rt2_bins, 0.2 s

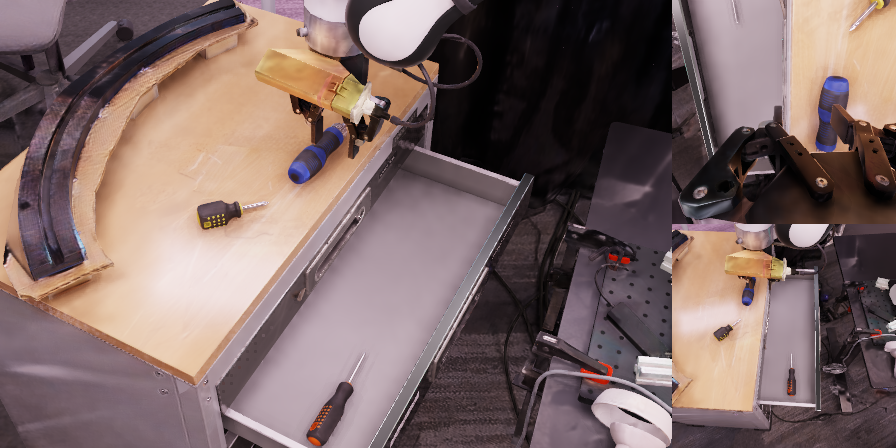R 550 58 91, 3 -1 -100, 100 -9 3, 50. Camera 199 846 827, 28 -63 -72, -91 -41 0

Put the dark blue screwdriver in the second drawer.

0 144 105 127 128 128 128 105
